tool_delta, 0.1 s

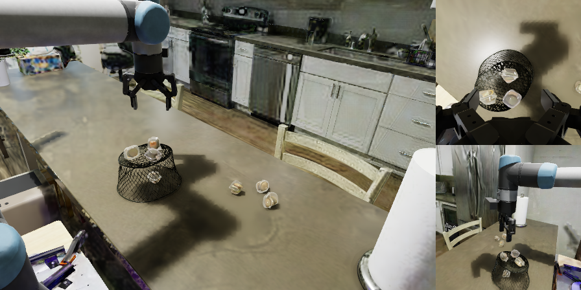R -177 321 791, 0 100 0, 100 0 3, 85. Camera 562, 2 48 88, 100 -4 0

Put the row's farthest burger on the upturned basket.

done
